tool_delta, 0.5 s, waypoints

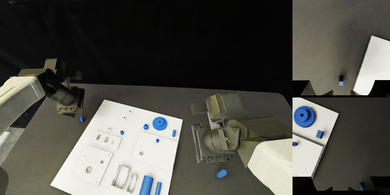R 164 472 139, -4 94 33, 100 1 8, 31. L -297 512 322, 0 94 33, 100 -1 0, 34. Camera 569, -2 78 63, 100 3 0

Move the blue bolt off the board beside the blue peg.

R545435512505502483499 L482530473497507508499
